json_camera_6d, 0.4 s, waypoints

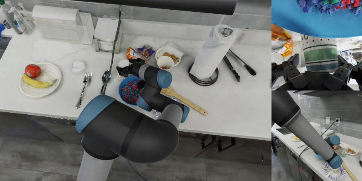R -61 -139 1040, -65 -32 69, -72 54 -44, 79. Camera 950, 0 -46 -89
{"arm": {"position": [-0.061, -0.139, 1.040], "rotation": [0.228, 0.781, 0.582, -0.721, 0.537, -0.438], "gripper": 0.079}}

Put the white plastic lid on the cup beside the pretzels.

{"arm": {"position": [-0.048, -0.137, 1.009], "rotation": [0.314, 0.757, 0.573, -0.680, 0.601, -0.420], "gripper": 0.079}}
